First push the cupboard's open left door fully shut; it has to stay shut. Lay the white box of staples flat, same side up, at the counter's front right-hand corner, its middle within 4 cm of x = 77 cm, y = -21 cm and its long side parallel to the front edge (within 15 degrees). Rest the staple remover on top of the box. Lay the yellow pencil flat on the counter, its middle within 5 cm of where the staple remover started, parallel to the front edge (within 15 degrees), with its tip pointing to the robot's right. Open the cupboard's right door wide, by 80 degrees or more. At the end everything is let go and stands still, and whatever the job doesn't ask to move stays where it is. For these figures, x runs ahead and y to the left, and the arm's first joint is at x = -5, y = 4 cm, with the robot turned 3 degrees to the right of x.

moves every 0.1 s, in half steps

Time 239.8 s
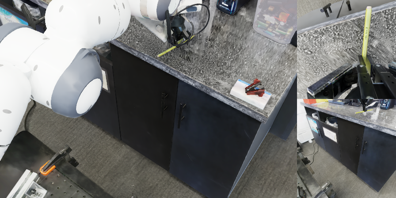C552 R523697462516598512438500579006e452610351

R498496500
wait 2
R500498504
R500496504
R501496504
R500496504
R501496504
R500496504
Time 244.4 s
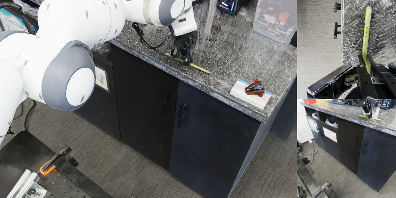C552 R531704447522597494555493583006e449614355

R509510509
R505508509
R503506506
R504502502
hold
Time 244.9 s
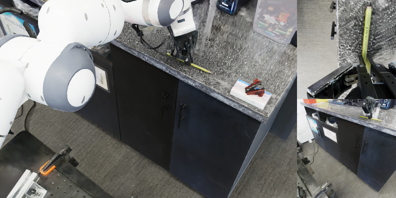C552 R532706449524597494556491583006e448616356

hold
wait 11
R496498500
R496498500
R496498500
R496498500500500502521
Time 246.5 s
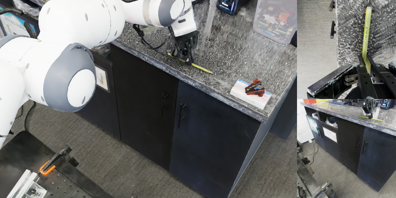C552 R533706448524597494556491582006e448616356

R496498500500500502521
R496498500500500502521
R496498500500500502508
hold
hold
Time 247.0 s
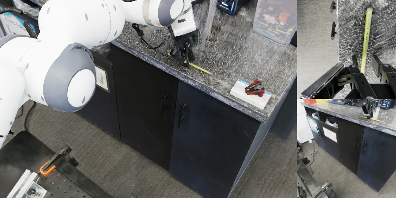C552 R532705448524597494556492582027e448616356

hold
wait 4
R500486500
R500470500
R492452483498492498506
R482442468499482496506
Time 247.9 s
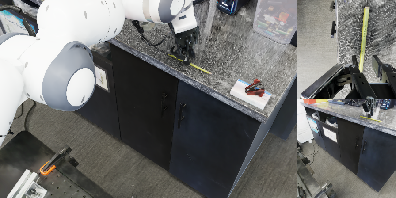C552 R532702448523597495555491583030e448613355

R469460444497468494510
R457482422495458489505
R447502407494452487509
R438514398492448485505
R438520398492446485509
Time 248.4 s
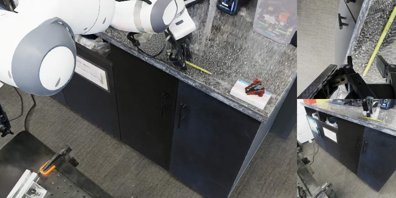C552 R528699439529596500532490594043e443595348

R440520400494444485505
R448524413494444485507
R457530424496444485500
R469540442496446485500
R479550455496446485500
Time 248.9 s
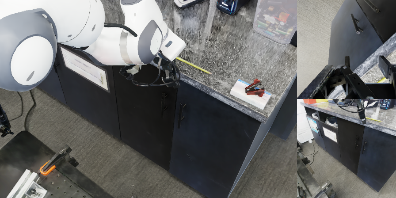C552 R520706428535593508498492600050e440584342

R491562473498446486500
R500572486498444486500
R508580497498444486500
R513590506498444484500
R515596512498444484500
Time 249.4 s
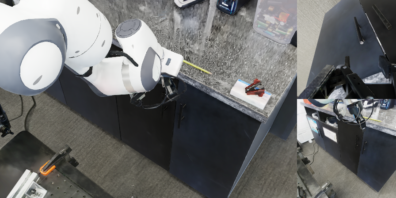C552 R519718426537591519465495594050e443588343

R514600514498444484500
R520598519498446486500
R527594525498450486500
R536588535499464488500
R538580539501476492500
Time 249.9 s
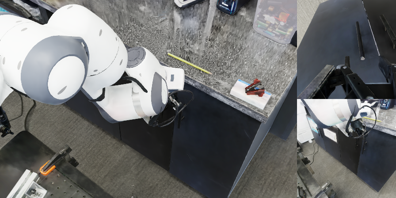C552 R522733427536589526442500581050e449599347

R533572540503486494500
R524552537504490497500
R522544533504492497500
R521538529504492497500
R519534525502492496500
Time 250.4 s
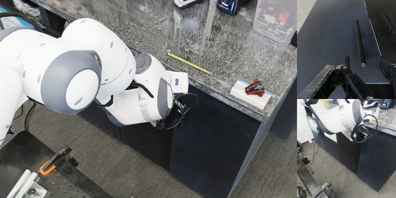C552 R525741431537589527440500580050e453608350

R517534522502494498500
R516534520502494498500
R514534518502494498500
R514532516
R512532516
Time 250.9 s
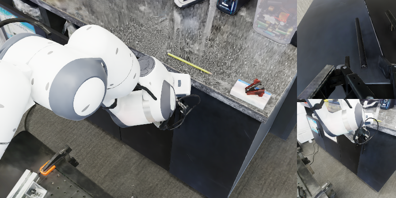C552 R528744433537589529439500579050e455613350

R510528513
R507524511
R505520509
R503518506
R503516506
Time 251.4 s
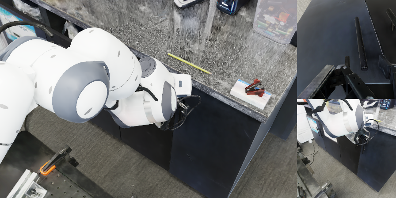C552 R528745434537588529439500579050e455615350

R503516504
R501516504
R502512502
R502506502
hold
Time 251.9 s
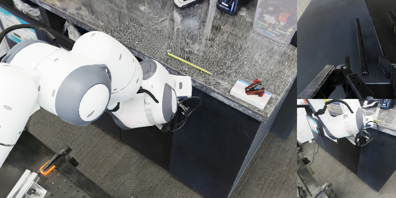C552 R529748434537588529438500578050e456617351

R500496502
R500494502
R498496500
R498496500
R496498498
R496498498
R496498498
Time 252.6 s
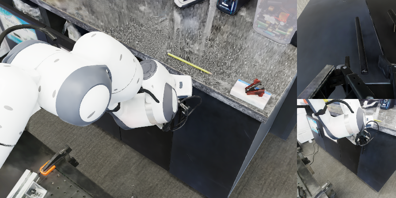C552 R529748435537588530437500578050e456617351

R498498498
R499498496
R499498496
R497498496
R496500498
R496500498
R496500498
R496500498
R496498498
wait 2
R498496500498500500460
R500496500498500500460
R500496500498500500460
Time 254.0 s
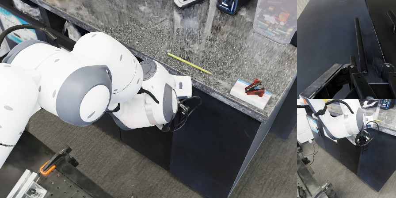C552 R529748434537588530437500578023e456617350

R500496498498500500469
R498498502500500500485
R496498503500500500488
R496498503500500500488
R496498503500500500488
R496498503
R496498503
R496498503
R496498503
R489498491500498502490
R482498480498494502490
R472498452496488503490
R461498425495482505490
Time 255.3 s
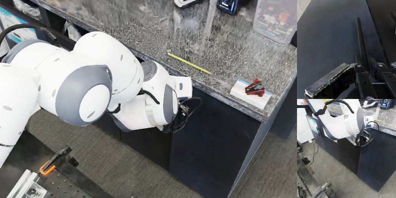C552 R528748432536588530435501576013e457616350

R458498418495482507490
R458498402493480509490
R459498392491480509490
R465498393493480509490
R471498390493480509490
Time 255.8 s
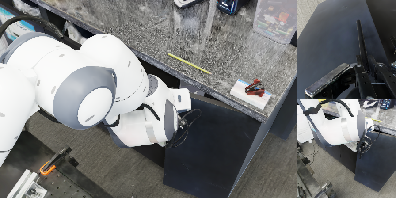C552 R522748417529591530426501567013e460608343

R477496388493480509490
R485496395495482507490
R491496396495482507490
R497496395495482507490
R498496417495486505490
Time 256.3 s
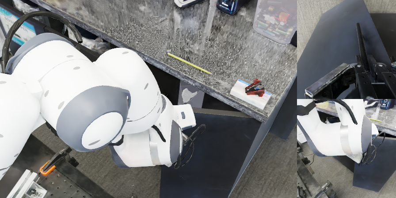C552 R520748400522593530418501557013e467603332

R503496428495488505490
R504496438496492503490
R503496456496494501490
R502496466
R501496476496500501521
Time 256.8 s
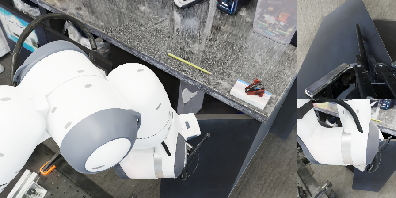C552 R521748393519593530415500553013e471601325

R500496480498502502521
R500496482498502502521
R504496482498502500510
R512498483
R514498484
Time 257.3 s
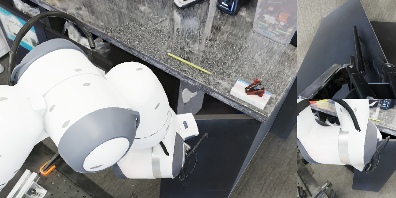C552 R519747392518594530415499553033e471600324

R516500486
R514502488
R509502491
R504502497
hold
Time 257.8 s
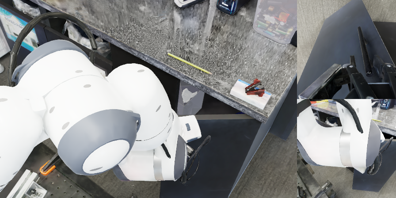C552 R521747390519594529416500554033e471599322

R498454500498494502500
R498406500496490503500
R500360498493488505500
R505328491493488505500
R508322487491488505483
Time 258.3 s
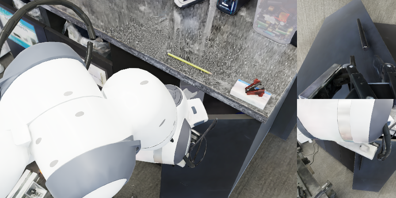C552 R523730391515595526412501548033e471590309

R507330491489488507483
R514352518487488508469
R527368546487488508484
R539412575491490507485
R552448599495492505500
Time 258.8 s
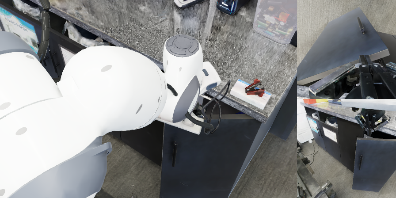C552 R525704393510598516408503540000e464579300

R559480610499494506500
R558514618501494508500
R560540622501496510500
R562556622501496510500
R562578604501496510500
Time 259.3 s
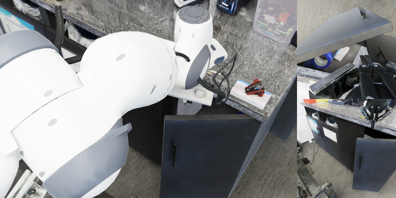C552 R530704408507599510406503533000e469587309

R558596588501496508500
R554598567499496506500
R551598543
R548594522
R545574497
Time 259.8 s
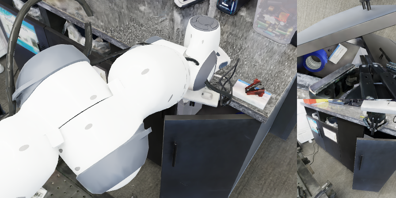C552 R533719414502600508405500530000e475600317

R541556479
R538534472506504497500
R532520470508504497500
R522514468508502497500
R516512468506502497500
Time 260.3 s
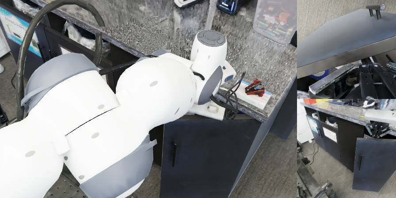C552 R537724408502600508405500531000e477602315

R510506469504494499500
R506502466500486498500
R509498461498480498500
R509498457498480500500
R513498443496476500500
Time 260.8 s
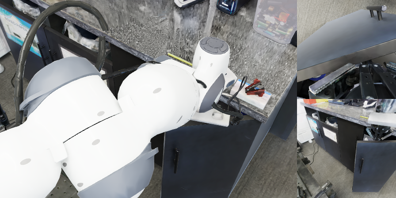C552 R537725402501600507402499520000e477601312

R516498432494474499500
R524496416492468499500
R532496403490462499500
R530496421492470497500
R538496420492468497500
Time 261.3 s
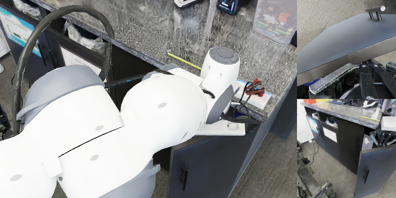C552 R540725389499600502400499498000e478599305

R542496423492466497500
R536496440494472497500
R541496445495474495500
R542496451495476495500
R542494455495476495500
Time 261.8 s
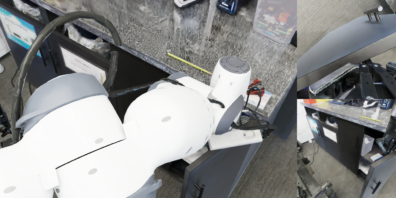C552 R545725378499600497402498479000e479598301

R539494460497480496500
R540494467497484496500
R539496475499488496500
R537496478499490496500
R538496483499490496500
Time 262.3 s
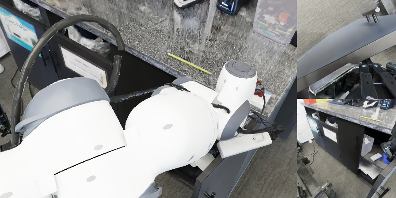C552 R548725372500600495405498468000e479598299

R538496485499492496500
R540498485499492496500
R540498487499494494500
R537498491501496494500
R533500496
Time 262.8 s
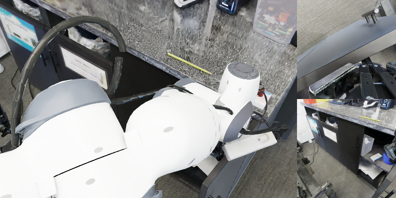C552 R549724369500600493407498462000e479598298

R531500498
R528500499
R528500501
R526500501
R520504502
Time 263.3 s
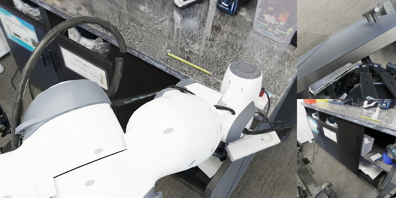C552 R552723369502600493408500462000e479598298

R513506506
R505510507
R501512510
R497510510
R497508510
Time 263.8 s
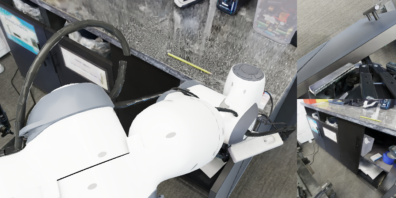C552 R554724368503600494407500462000e480599298

R497502510
R497498508
R497496506
R498496502
hold
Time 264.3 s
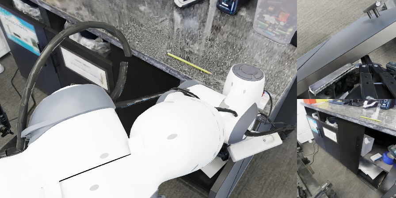C552 R553725370502600495407500463000e480599298

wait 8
R483456510500514500500
R465414522502528500500
R459382525504536502521
R452364516503538504521
R451362502501536504540
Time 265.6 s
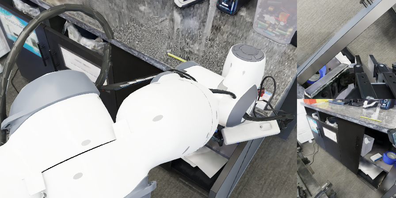C552 R552711376503600498402503479019e476593299

R453368492501536504527
R455374488501536506540
R455380486501536506530
R459382489503536506539
R459382493503536506526
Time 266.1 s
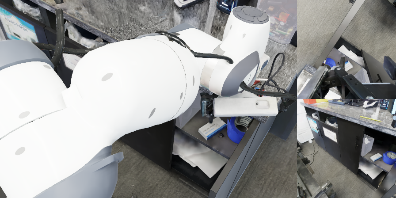C552 R548687378503600500400503502071e466580298

R463416489503526506519
R469450488501514506506
R473482487501506506500
R477498487501504508500
R479502489501502508500
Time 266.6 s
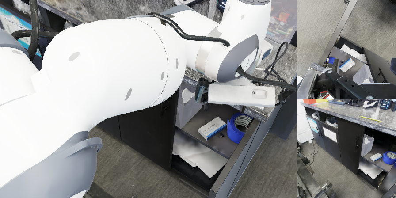C552 R546679377503600500401503510084e461576298

R481498492501502508500
R485496494
R488494497
R494494497
R496494498
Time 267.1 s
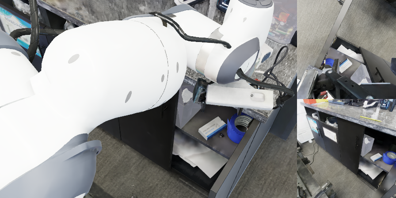C552 R544680377499600500401499512084e461575298

R499496496
R500498498
hold
hold
hold
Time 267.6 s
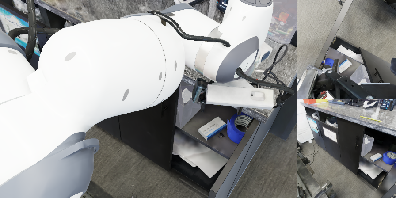C552 R544679377500600500401500511084e461575298

hold
hold
hold
hold
hold
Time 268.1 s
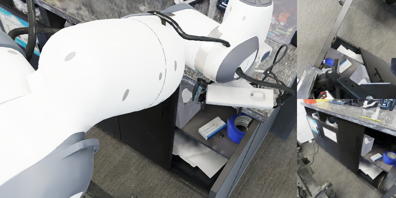C552 R544679377500600500401500511084e461575298

hold
hold
hold
hold
hold
